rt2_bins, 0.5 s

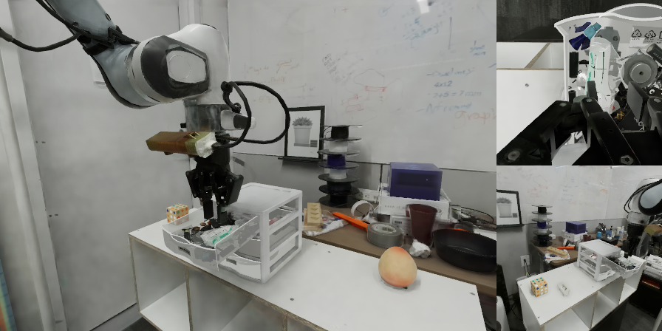R 543 -34 179, 1 0 -100, -4 100 0, 36. Camera 222 -392 366, 76 63 -18, 63 -78 -3

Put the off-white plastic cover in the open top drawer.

0 163 223 136 128 127 121 151
